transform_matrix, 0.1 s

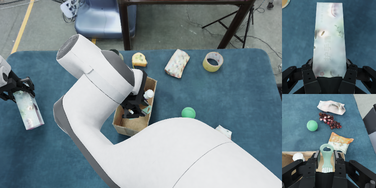R 453 -15 262, -10 -49 -87, -98 19 1, 28. L 533 496 118, -23 -11 -97, -45 89 0, 55. Camera 248 -17 867, 39 2 -92, 3 -100 0
right matrix: -0.160 -0.982 -0.103 0.453 -0.851 0.190 -0.490 -0.015 0.501 0.009 -0.866 0.262; gripper: 0.028
left matrix: -0.864 -0.446 -0.234 0.533 -0.432 0.895 -0.113 0.496 0.259 0.004 -0.966 0.118; gripper: 0.055

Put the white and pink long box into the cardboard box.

right matrix: -0.166 -0.981 -0.099 0.454 -0.847 0.193 -0.496 -0.012 0.506 0.001 -0.863 0.233; gripper: 0.000
left matrix: -0.864 -0.446 -0.235 0.533 -0.432 0.895 -0.113 0.496 0.260 0.004 -0.965 0.118; gripper: 0.054
